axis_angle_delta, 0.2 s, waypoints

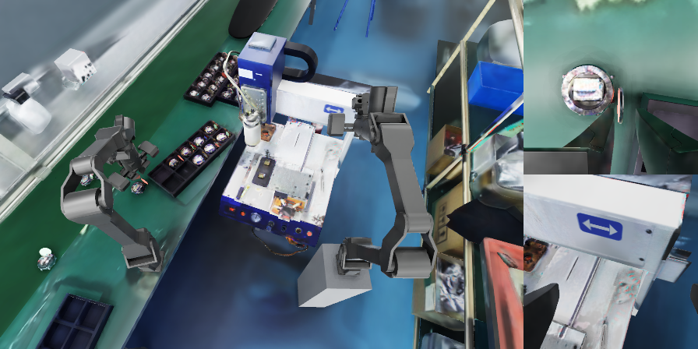R 354 -309 283, 76 0 -65, -1 -100 0, 86. L 289 404 70, 8 17 -98, 89 -46 0, 14. Camera -184 -42 875, 51 1 -86, 2 -100 0

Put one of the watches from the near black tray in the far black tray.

left position: -0.1 0.0 -1.9; rotation: -0.07 0.16 0.98 0.2; gripper: 1.6
